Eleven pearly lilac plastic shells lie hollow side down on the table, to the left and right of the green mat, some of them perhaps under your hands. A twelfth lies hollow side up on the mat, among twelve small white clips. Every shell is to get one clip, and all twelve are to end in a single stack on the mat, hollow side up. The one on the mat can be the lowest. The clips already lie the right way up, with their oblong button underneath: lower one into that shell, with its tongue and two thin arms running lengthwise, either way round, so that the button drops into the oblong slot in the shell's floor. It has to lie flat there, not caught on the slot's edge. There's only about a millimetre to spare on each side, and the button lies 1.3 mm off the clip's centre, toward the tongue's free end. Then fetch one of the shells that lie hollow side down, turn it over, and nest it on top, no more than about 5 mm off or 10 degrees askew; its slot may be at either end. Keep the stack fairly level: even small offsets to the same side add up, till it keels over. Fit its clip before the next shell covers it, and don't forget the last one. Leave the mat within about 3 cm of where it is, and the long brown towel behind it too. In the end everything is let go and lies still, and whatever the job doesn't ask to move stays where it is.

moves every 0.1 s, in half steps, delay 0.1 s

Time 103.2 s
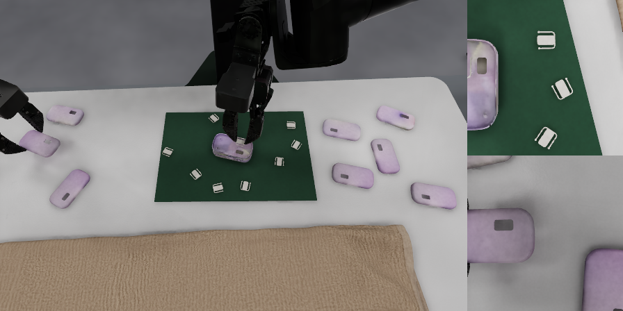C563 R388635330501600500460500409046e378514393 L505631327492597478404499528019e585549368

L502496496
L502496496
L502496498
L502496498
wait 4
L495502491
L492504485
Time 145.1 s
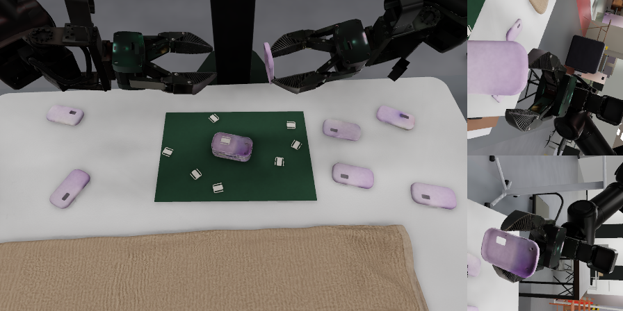C563 R496591344598515513512503401060e385533385 L515596344402516488484471594046e626540407

R515496512516514486500 L459494512488514515490
R509500509509508493500 L479500506493508509490
R508500505507506493500 L483500504495506508490
R508498499507508493500 L481500504493506507490
R510500501507506493500 L479500506493506507490
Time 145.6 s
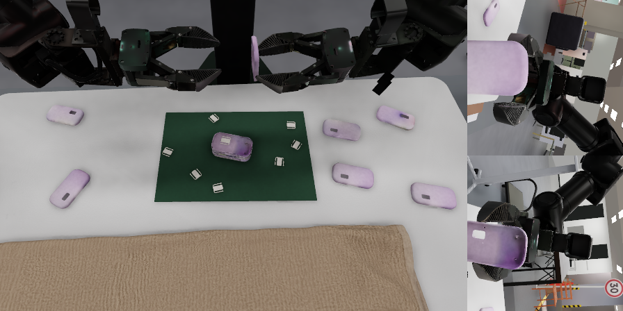C563 R498590346600506505504512401060e385536386 L508594346400506496494477597046e621546403

R508498501507506493500 L483500504495506506490
R508500501507506495500 L485500504495506506490
R508500501505506494500 L485498504495504506490
R508498501505504494500 L485502504495504506490
R506500501505504494500 L489500505495504506490
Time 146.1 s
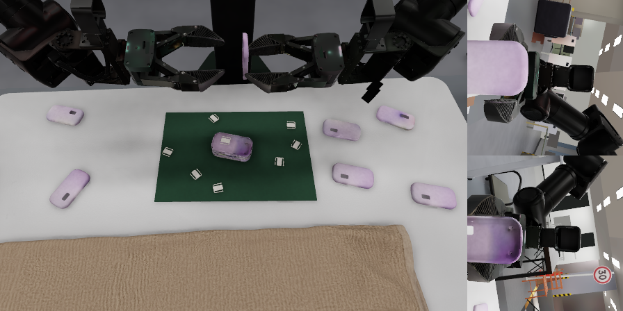C563 R500590346600501501501516401060e386538387 L504594346400501500499482598046e618550400

L494502503
hold
hold
hold
hold
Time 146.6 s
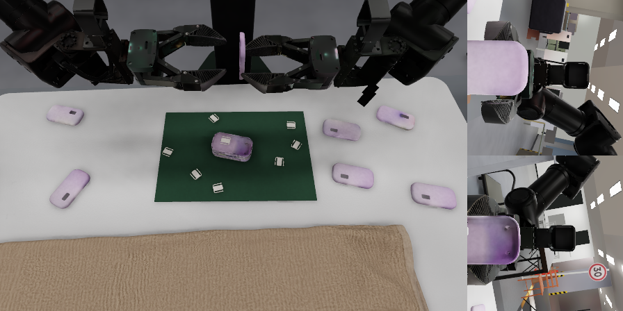C563 R500590346600499500500517401060e386539387 L503594346400500500500483598046e617551400

hold
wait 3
R510500499
R518498498
R518498500
R516496500502498500500
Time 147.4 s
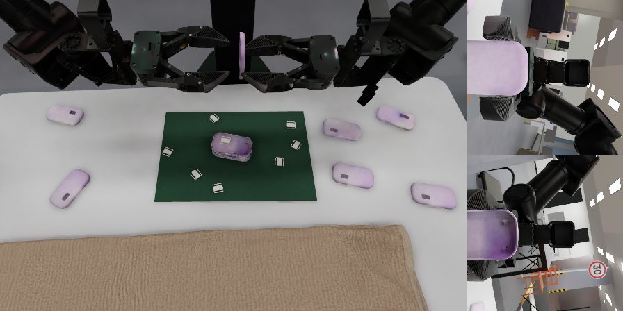C563 R503590345600499499499517402060e387539386 L503594347400500501501483598046e617552400

R518496502
R512496501
R512496503
R514498501
R512498503
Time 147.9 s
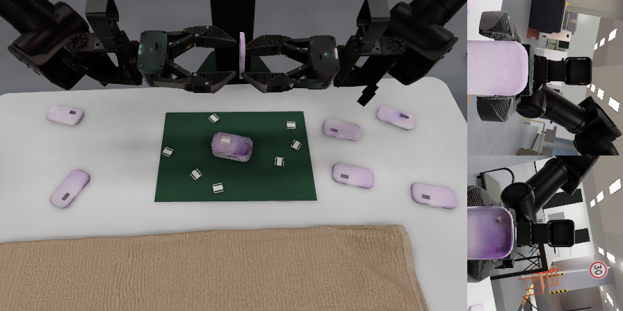C563 R506590345600499499499518402060e388539384 L503594347400500501501483598046e617552400

R506498503
R502498502500498500478
R502498502500498500478
R500498500498500500482
R500500500498500500492
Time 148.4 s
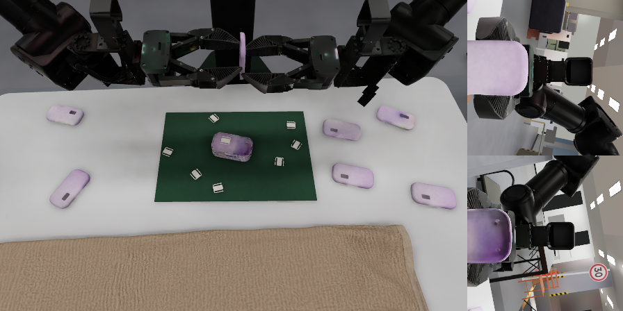C563 R506590345600499500500518402046e389540384 L503594346400500500500483599046e617552400

R500500500500500500493
R500500500500500500493
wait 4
L500500500502500500514
L500500500502500500514
L500500500500500500512
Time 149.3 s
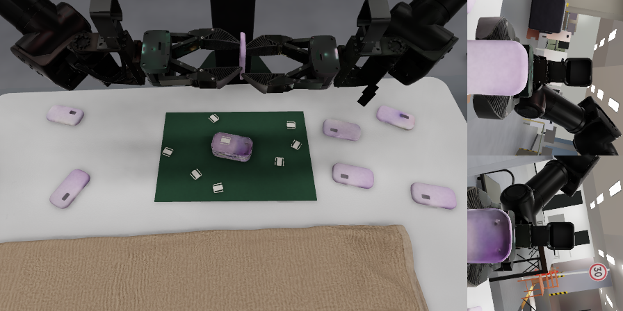C563 R506589345600499500500518402046e389540384 L503594347400500501501482598054e617552400

L502502498500500498506
hold
hold
hold
hold
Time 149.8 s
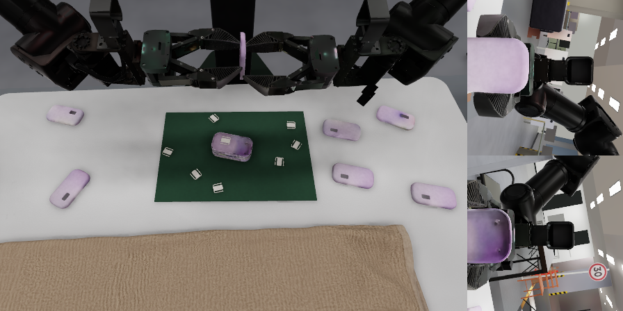C563 R506589345600499500500518402046e388538385 L503594347400500501501482598060e618550401

R492502501501500510490 L510500497505494494500
R486502501500500520490 L518502498509488487500
R477500493499500528490 L530500501514484481500
R473504491501500532490 L536498502516480478500
R469510487498502536490 L542500500517480476500
R473514485498502536490 L544500503518480478500
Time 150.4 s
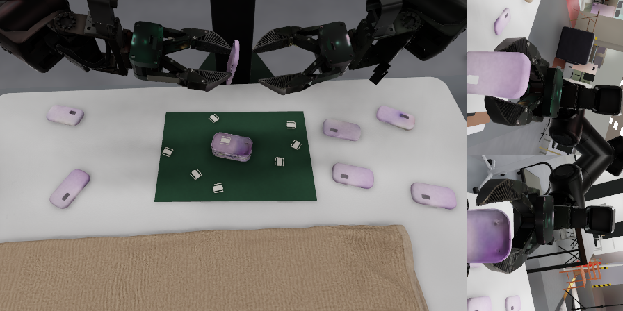C563 R500594344597526499494519402046e383529387 L511596346403519486481471594060e625540408

R478518482500500536490 L544502501518478478469
R480520480500500536490 L544506501517480476469
R484520478498500536490 L542506498517480476475
R488522481498500534490e510480481 L543506497517478476490
R492524481500500534490e517484474 L542508498517480476500
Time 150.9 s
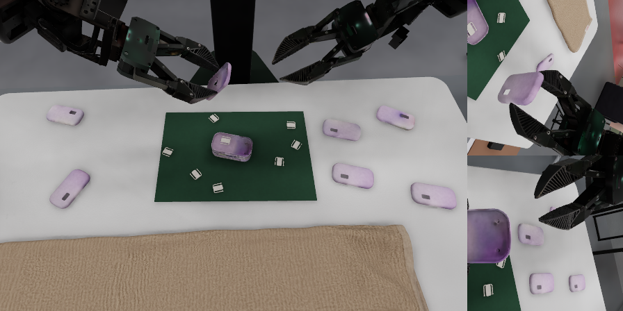C563 R494602339582557498487516402046e383520385 L523600346414543473456463582030e631529416

R492524479500500534490 L540510498517480476500
R496524479498498536490 L541512496516480478500
R496526481498498536490 L538514498516480478500
R496528481500498536490 L539520496515478475500
R494530477500500536490 L536520498515480475500
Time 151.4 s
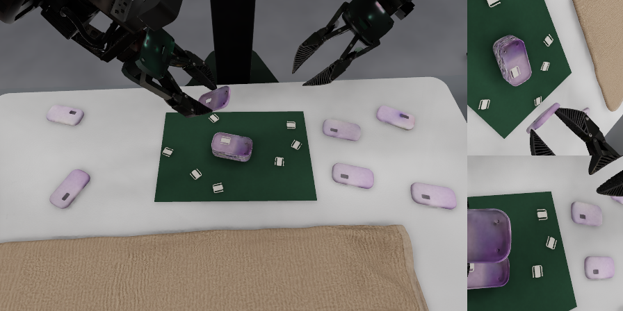C563 R491611335559580499482513402046e392515374 L534606346432566466433463564029e632524419

R496530477500500536490 L534522500517480476500
R496532479500500536490 L533522495517480476500
R498532480500500536490e578500446 L526524497516482478500
R498534482500500536490e584506451 L529528493516480478500
R501534486500500536490 L529532495517480476500
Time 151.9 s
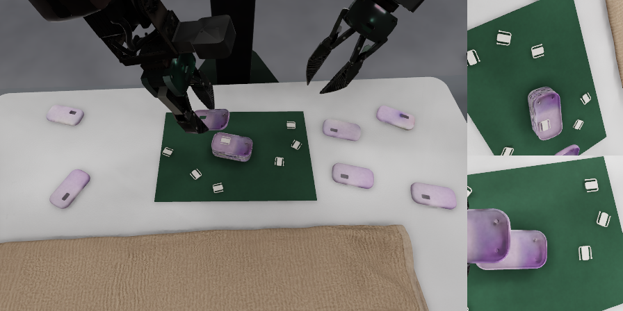C563 R489620331530596499478506403046e411513361 L544614346456584468415471543029e631525414

R501536488500500536490 L527534495517480476500
R501538490500500536490 L523536496518480478500
R499542492502502536490 L520540498518478478500
R500526496502500522490 L510524499511488487500e485530474
R502508498499500508490 L504522498509490489500e484530478
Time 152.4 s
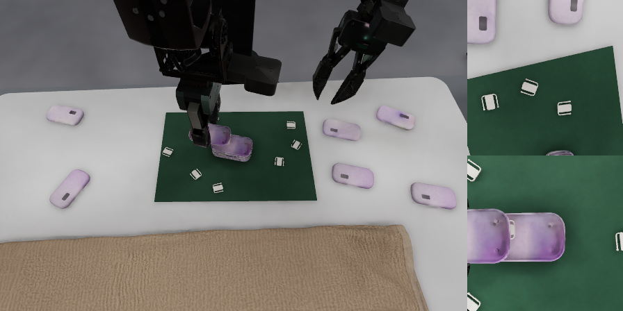C563 R489629329501600500477500403046e432515353 L550622346478594475404484525029e627531405

Re496510502 L510528499512486485500
Re494512501 L502530502511488487500
L502518502507492493500
L500516504507494495500
L502516502507492493500
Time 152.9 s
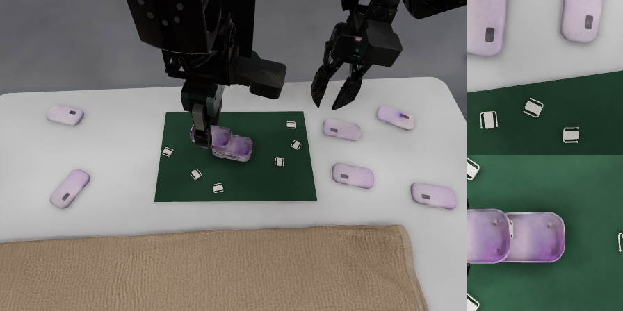C563 R488629329500600500476500403046e434517352 L553627345490598481401493515029e624537399

L498518504507492493500
L498518504507494493500
L500518504507494493500
L500518502507492493500
L500512502504496496500
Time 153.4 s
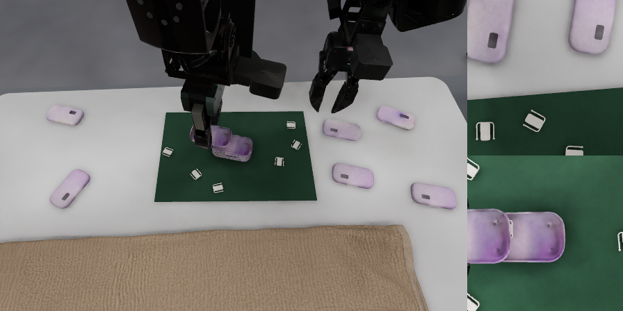C563 R488629329500600500476500403046e434517352 L553631345499599485400500508029e621539396

L498506504
L498504504
L498502504
L498502504
L498502502
hold
R521504494
R537508490
R543508491
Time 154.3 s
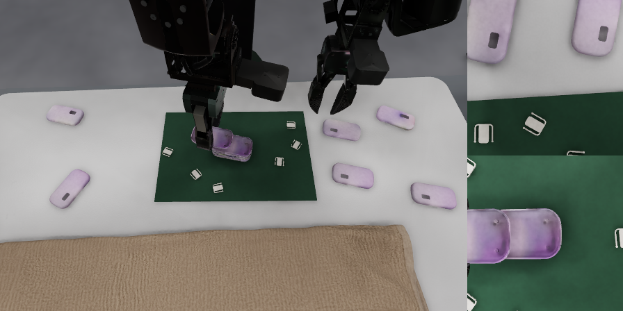C563 R492629327500600500476500403046e437517352 L553631345499599486400500508029e620540395

R533506491
R527504493
R525504497
R520504498e514514501
R518504498e510516501
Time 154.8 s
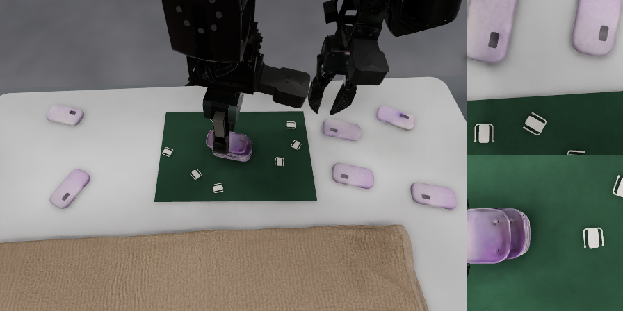C563 R498631325500600499476499403046e444520352 L553631345499599486400500508029e620540395

R516504500
R512508501
R504512502
R504510502
R502504502
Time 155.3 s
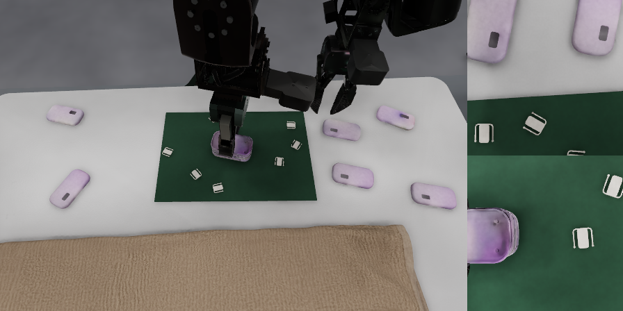C563 R499632325500600500476500403046e445522352 L553631346499599486400500508029e620540395

hold
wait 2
R502502504
R502500504
R502500504
hold
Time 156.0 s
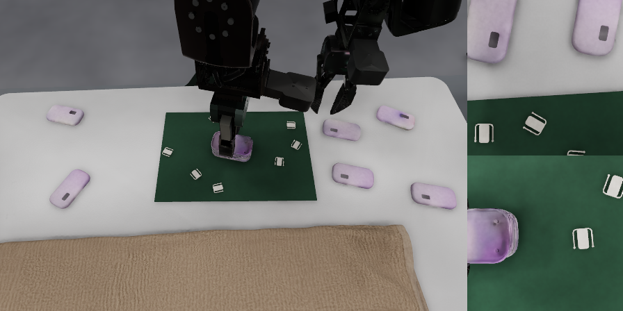C563 R500632325500600500476500403046e446522352 L553631346499599486400500508029e620540395

hold
hold
R500500502500500500514
R500500500500500500514
R500500500500500498512
